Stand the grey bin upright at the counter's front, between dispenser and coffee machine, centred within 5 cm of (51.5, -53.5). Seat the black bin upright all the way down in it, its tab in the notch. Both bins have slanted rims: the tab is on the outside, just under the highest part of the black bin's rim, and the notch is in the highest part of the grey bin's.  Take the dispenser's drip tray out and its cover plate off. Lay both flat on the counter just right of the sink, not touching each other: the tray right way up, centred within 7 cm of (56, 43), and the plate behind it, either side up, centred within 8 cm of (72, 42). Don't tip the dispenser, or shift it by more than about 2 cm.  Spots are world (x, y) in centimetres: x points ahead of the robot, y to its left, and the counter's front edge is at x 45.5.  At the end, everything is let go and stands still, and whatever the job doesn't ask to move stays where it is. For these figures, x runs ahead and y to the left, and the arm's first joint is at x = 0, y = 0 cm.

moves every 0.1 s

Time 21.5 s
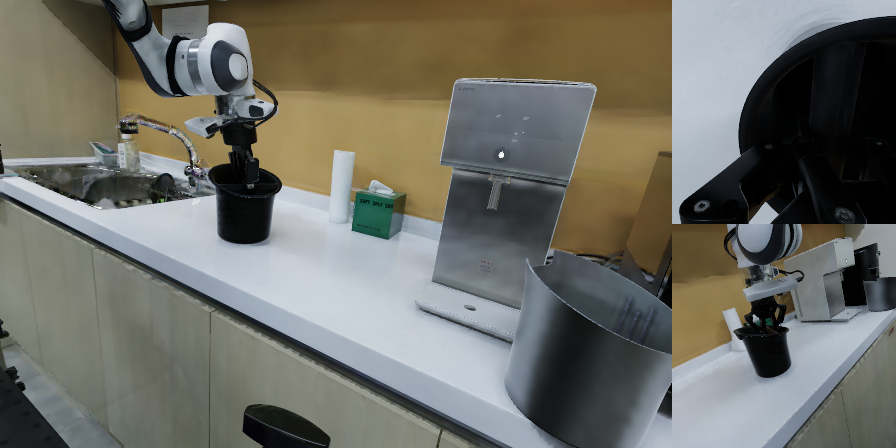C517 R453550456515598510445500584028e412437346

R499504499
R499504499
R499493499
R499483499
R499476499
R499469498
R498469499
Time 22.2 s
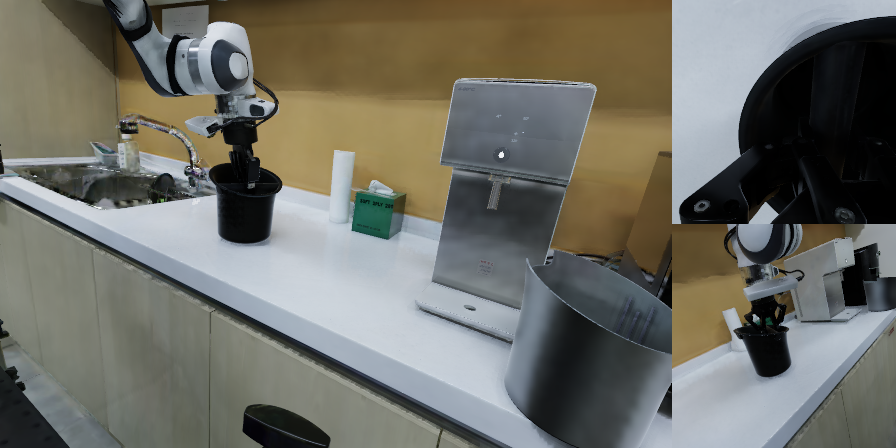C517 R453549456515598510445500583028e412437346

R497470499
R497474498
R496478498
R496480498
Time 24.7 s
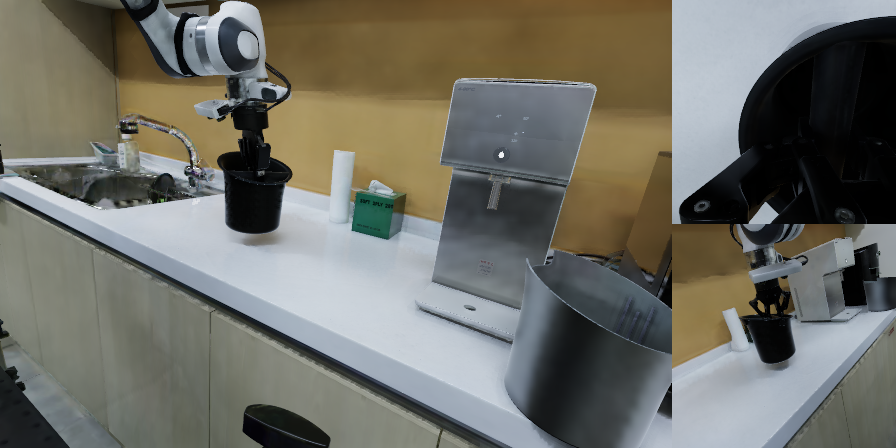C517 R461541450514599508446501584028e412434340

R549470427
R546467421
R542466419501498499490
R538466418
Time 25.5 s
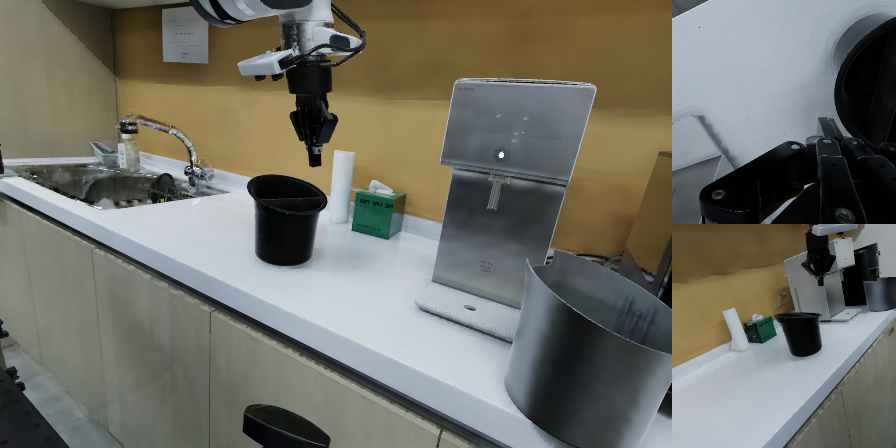C517 R494521409516598510445500583000e407425317

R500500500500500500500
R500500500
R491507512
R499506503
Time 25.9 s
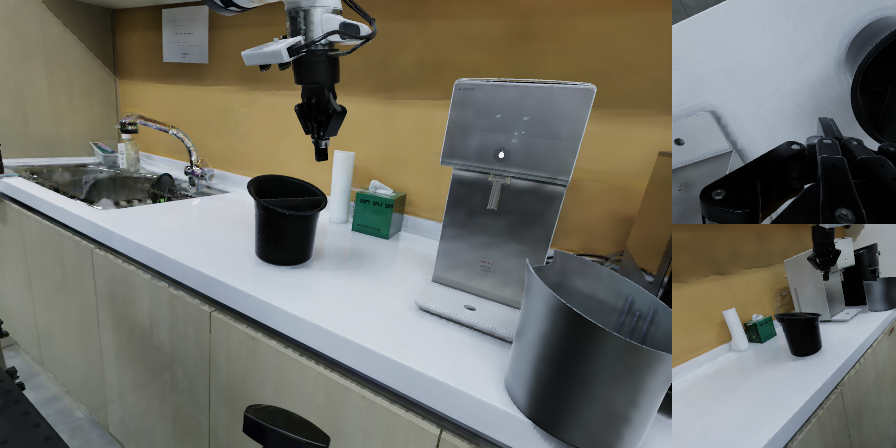C517 R495519406516598511443500582000e406425315

R504504498
R504504498
R501506505
R497509512
R490515528500502501540
R483520543500502501540
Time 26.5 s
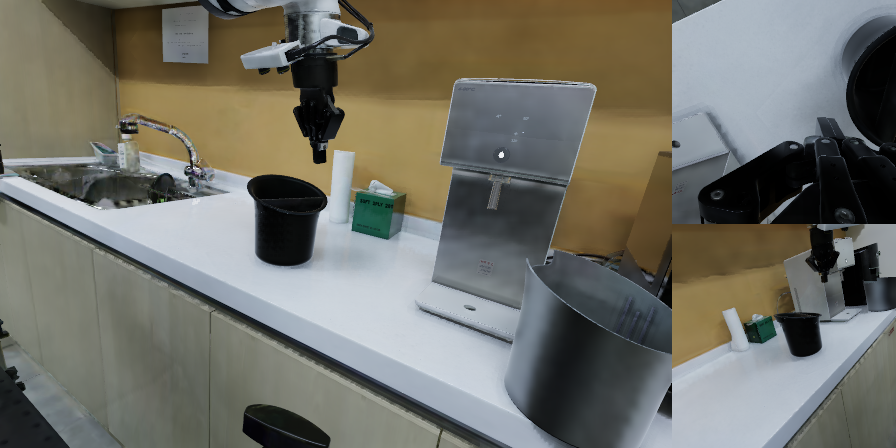C517 R494521409515598511443500582007e407425317

R478523552499503501540
R478525555499503501540
R482522549499503500532
R488520542499502500523
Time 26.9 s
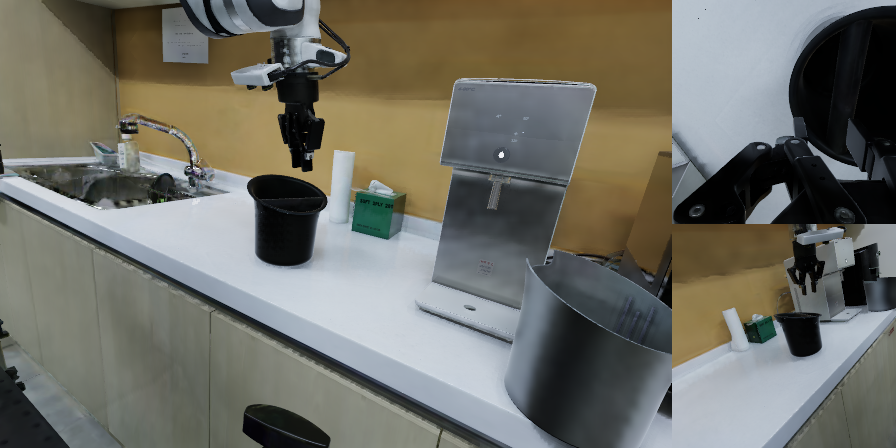C517 R486526423513599510444499583036e410427324

R494515531499502499515
R498511523499502499506
R501507514499502498500
R502504507499502498500
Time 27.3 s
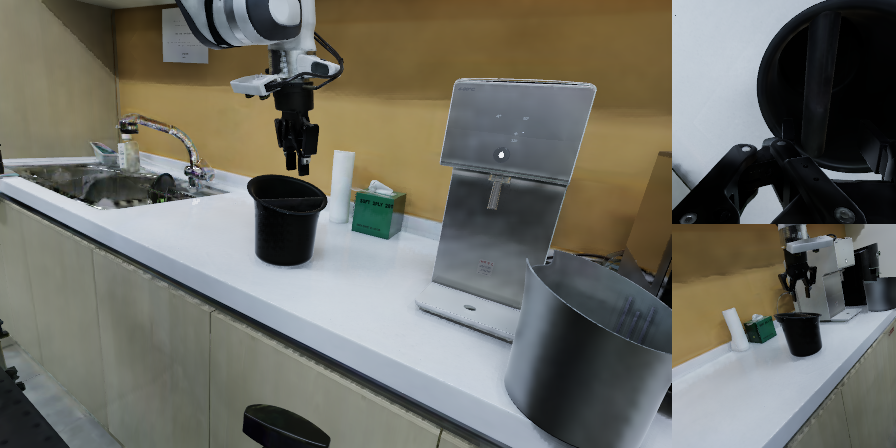C517 R483530431512599510444498583051e412429329

R502502503499502498500
R502502502499502498500
R502502501
R502502501
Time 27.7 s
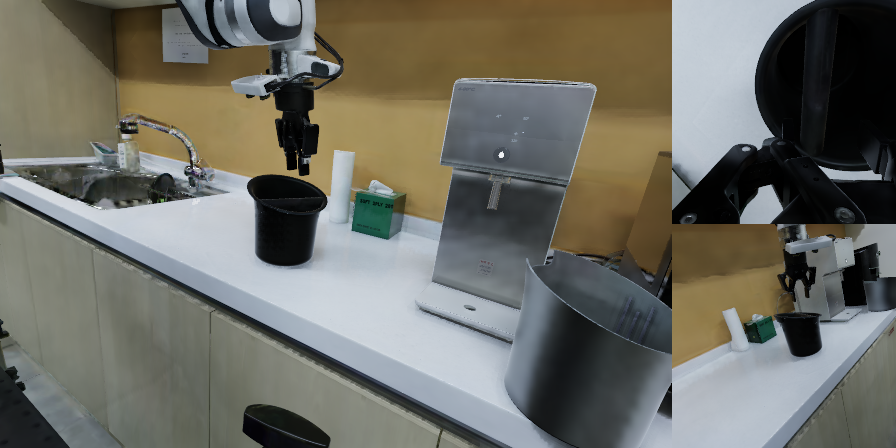C517 R483530431513599510445498584051e413429329

R502502501
R501502501
hold
hold
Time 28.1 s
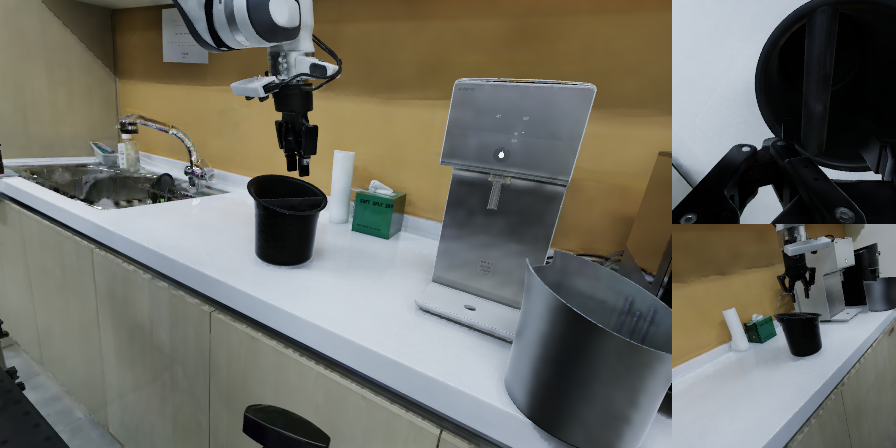C517 R484530431514599509446500584051e413429330

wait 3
R499511499
R498522499500499499500
R497534499
R495543498500498500500
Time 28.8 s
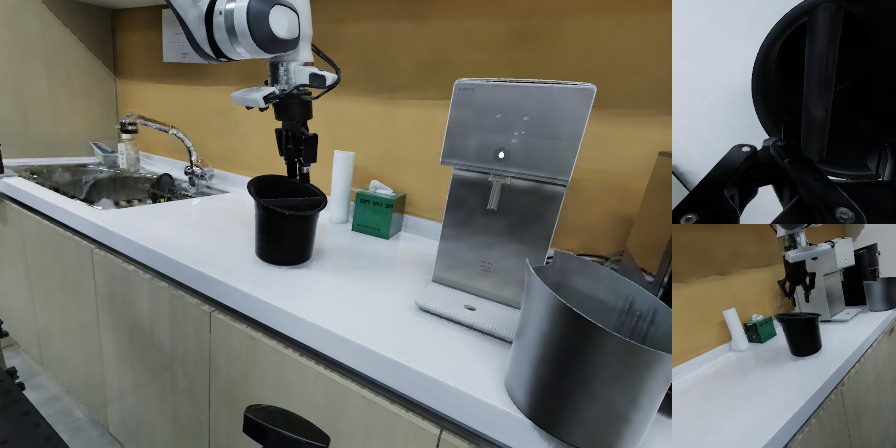C517 R484536432515598510445500584051e414430332

R495544497
R496541496
R497533496
R498527496
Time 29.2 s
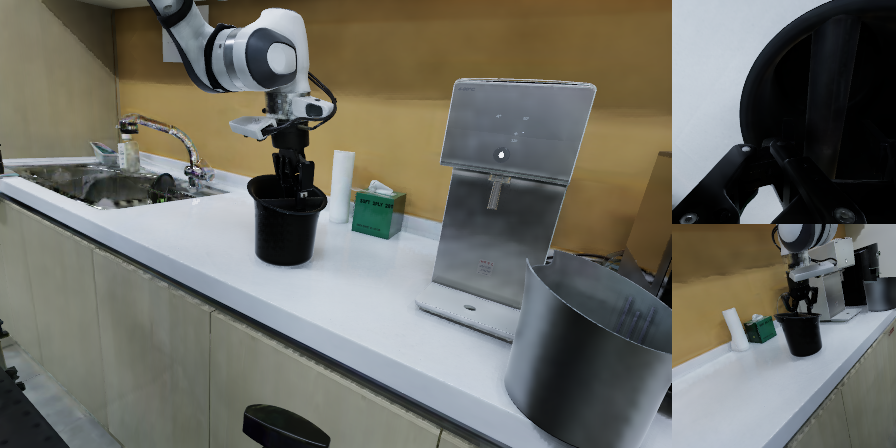C517 R483547432514599510445500583051e416433336

R498516496500500500460
R498508496500500500460
R498503495500500500460
R498500495500500499461
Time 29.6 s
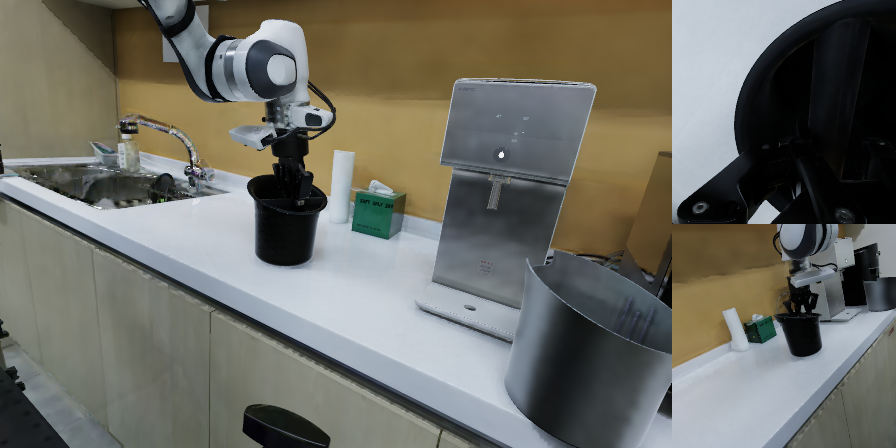C517 R483551432514599509444500583029e417434337

R498500495500500499470
R498500495500500500473
R498500495500500500473
R498500495500500500473
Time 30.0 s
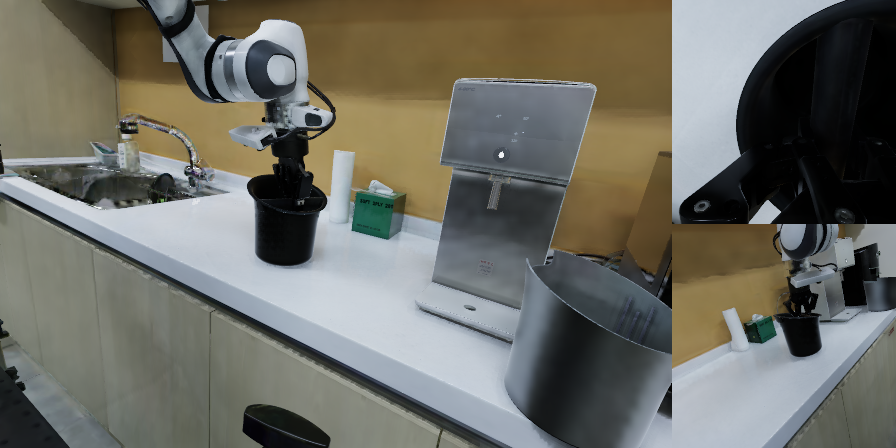C517 R483551433515598510444500583028e417434337

R498500495
R498500495
R498500496
R498500497
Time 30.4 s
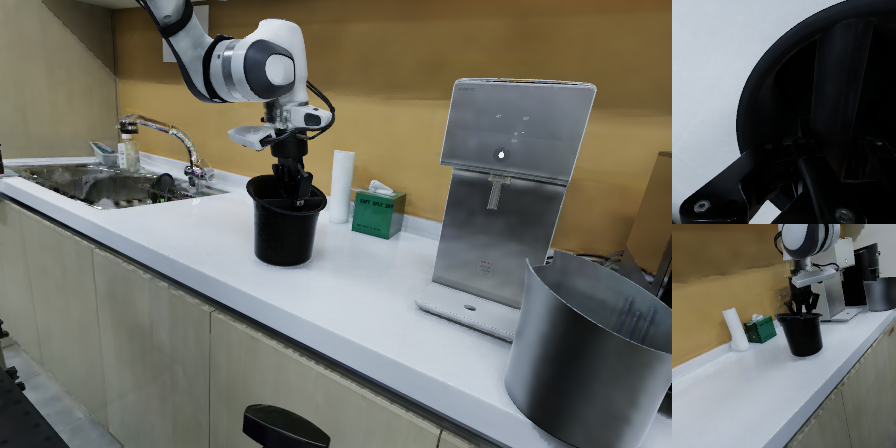C517 R483551431515598510445500583028e417433336

R498500499
hold
R499490500
R500479500
R500472500
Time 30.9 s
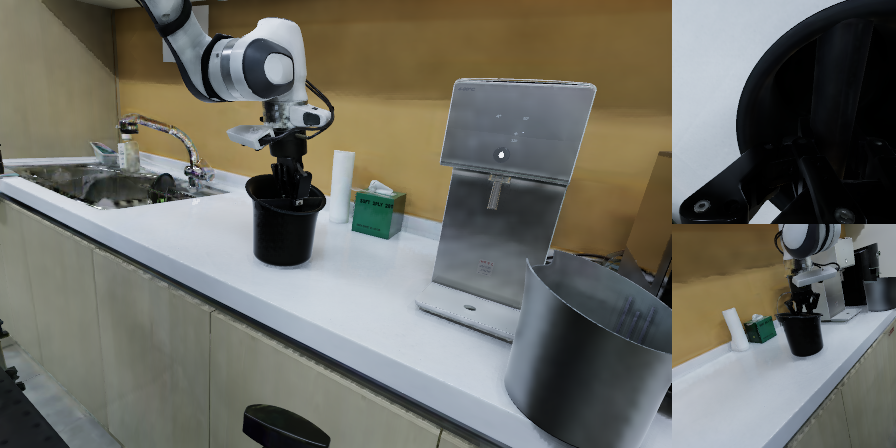C517 R483551431515598510445500583028e417433336

R500466501
R500471501
R500478502
R501485503
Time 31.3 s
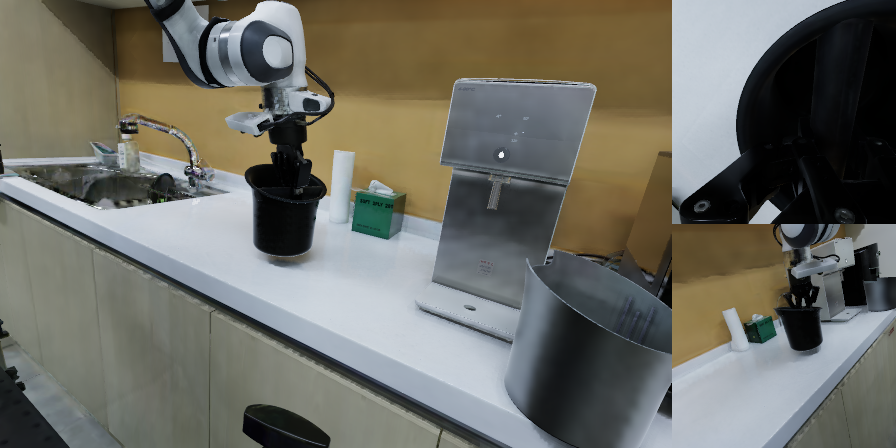C517 R482545430515598510445500583028e415431333

R501490503
R501491504
R502491504
R502493504
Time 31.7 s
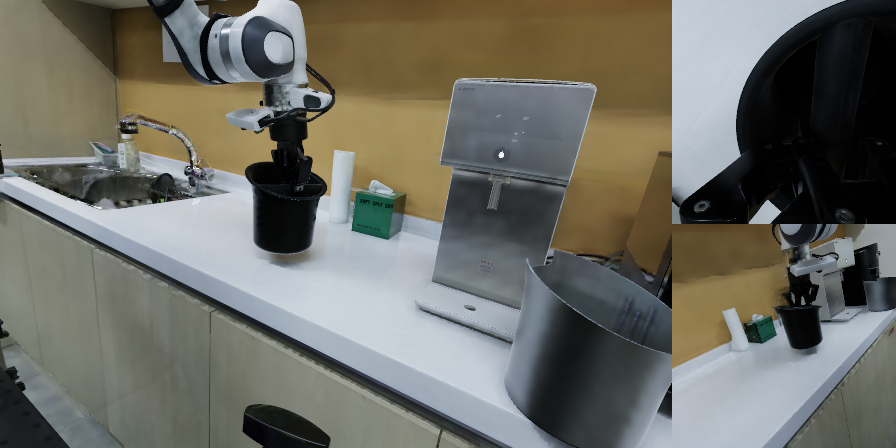C517 R483543431515598509445501583028e415431333

R501495503
R500499502
hold
R499502501
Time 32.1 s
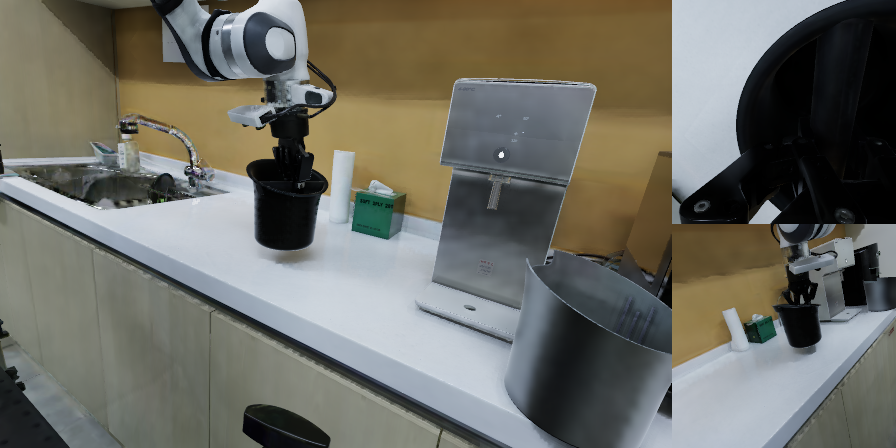C517 R483542431515598509445501583028e415431333

R499502501
hold
hold
hold
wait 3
